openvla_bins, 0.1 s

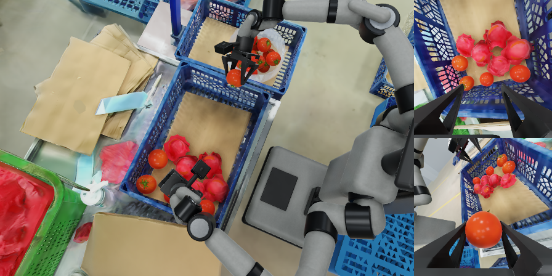R 94 -193 1080, -21 93 31, -67 -37 64, 62. L -80 147 1030, -5 -9 99, 75 65 10, 74. Camera 1448, 0 -25 -97

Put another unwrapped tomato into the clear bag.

135 110 139 148 129 133 169 121 130 137 105 127 126 213
